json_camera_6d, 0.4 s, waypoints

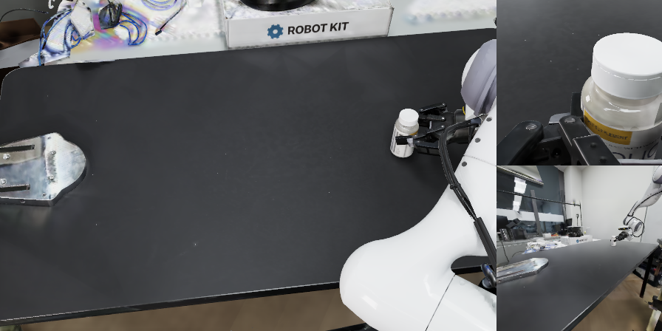R 332 -73 1473, -92 6 40, 23 -74 64, 50. Camera 1156, 0 -63 -78
{"arm": {"position": [0.332, -0.073, 1.473], "rotation": [-0.327, -0.675, -0.661, 0.232, -0.736, 0.636], "gripper": 0.050}}

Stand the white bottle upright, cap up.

{"arm": {"position": [0.333, -0.080, 1.480], "rotation": [-0.297, -0.663, -0.687, 0.256, -0.748, 0.612], "gripper": 0.011}}
